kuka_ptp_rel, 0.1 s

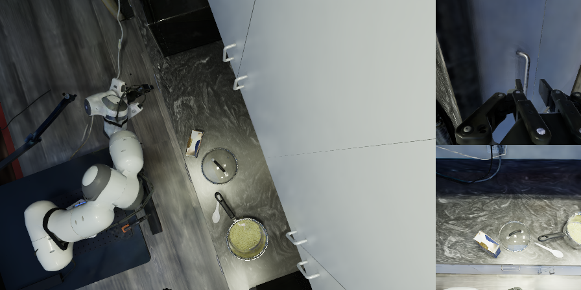R joints 1 66 52 -112 -132 120 40, 481 488 -80, 70 15 -70, -71 3 -71, 30. Camera 662 19 1404, 2 6 -100, 93 -36 0

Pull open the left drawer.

PTP_REL {A1 -0.10, A2 0.22, A3 0.14, A4 0.01, A5 -0.12, A6 -0.16, A7 -0.11}
GRIP(30.0)
